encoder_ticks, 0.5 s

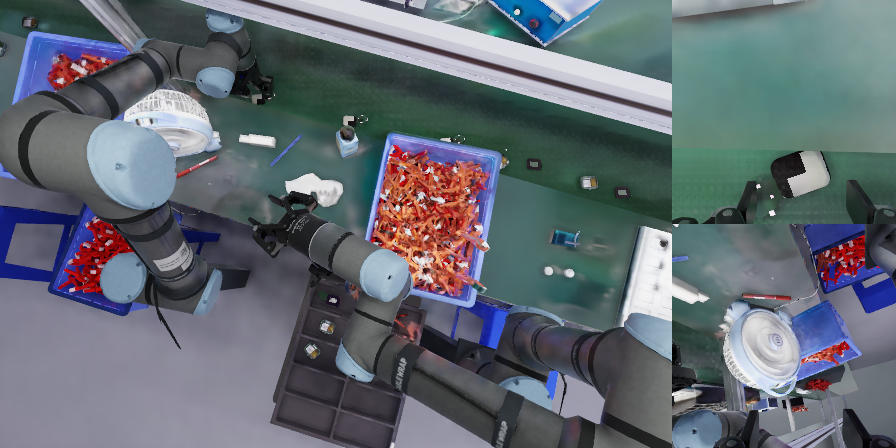R joints -6 -99 -114 4 83 196, 232 183 338, 20 85 -48, -92 33 20, 60. L joints -84 -118 -100 -52 90 184, 616 404 45, 0 0 -100, -3 100 0, 64. Camera 149 1 1008, 15 4 -99, 29 -96 0
1983,920,751,2094,2993,4282,60,1090,710,908,1454,3074,4139,64

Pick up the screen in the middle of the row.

1983,920,752,2093,2994,4282,60,1091,694,894,1483,3074,4140,63
